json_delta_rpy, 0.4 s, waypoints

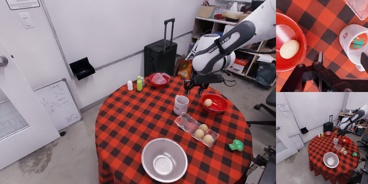R 611 -198 139, 2 3 -100, 64 77 4, 68. Camera 313 486 719, 59 -50 -63, -67 -74 -4

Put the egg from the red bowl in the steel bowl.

{"arm": {"position": {"x": -85.7, "y": -109.3, "z": -2.8}, "rotation": {"roll": 11.4, "pitch": -9.1, "yaw": -30.3}, "grip": 0.68}}
